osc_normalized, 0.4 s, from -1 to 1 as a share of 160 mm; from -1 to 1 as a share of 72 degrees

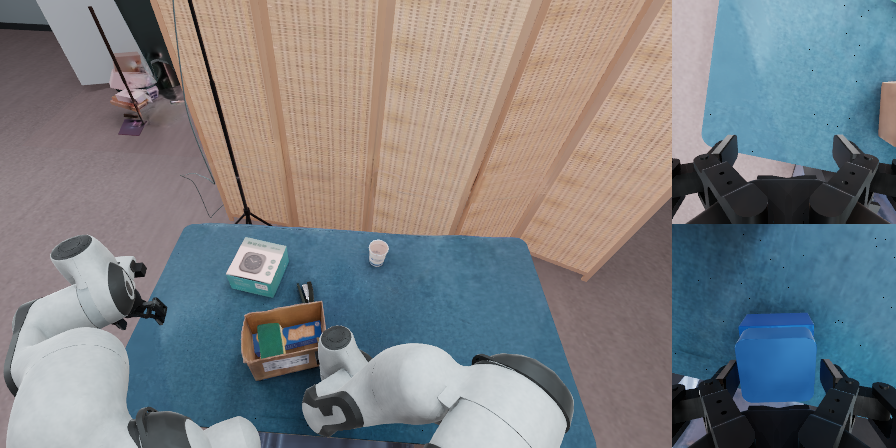R 213 -13 57, -16 -5 -99, 32 -95 0, 70. L 300 507 277, 0 0 -100, 23 -97 0, 85. Camera -48 -10 1129, 65 4 -76, 8 -100 1

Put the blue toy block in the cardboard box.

[-0.015, -0.021, 0.026, -0.001, 0.002, 0.001, 0.63, 0.000, 0.000, 0.000, 0.000, 0.000, 0.000, -0.99]
